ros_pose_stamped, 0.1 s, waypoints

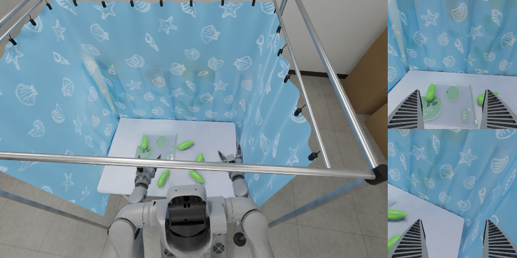R 405 -253 330, 92 0 -39, 13 -94 33, 119. L 396 235 308, 90 -4 -43, -3 -100 2, 119. Camera -143 -28 1417, 55 -1 -84, -6 -100 -2
right_pose: {position: {x: 0.4052, y: -0.2534, z: 0.3300}, orientation: {x: 0.820, y: 0.148, z: 0.544, w: 0.101}}
right_gripper: {position: 0.1187}
left_pose: {position: {x: 0.3964, y: 0.2347, z: 0.3075}, orientation: {x: 0.844, y: -0.009, z: 0.536, w: 0.015}}
left_gripper: {position: 0.1191}

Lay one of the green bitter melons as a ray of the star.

right_pose: {position: {x: 0.4117, y: -0.2481, z: 0.3231}, orientation: {x: 0.825, y: 0.128, z: 0.545, w: 0.076}}
right_gripper: {position: 0.0782}
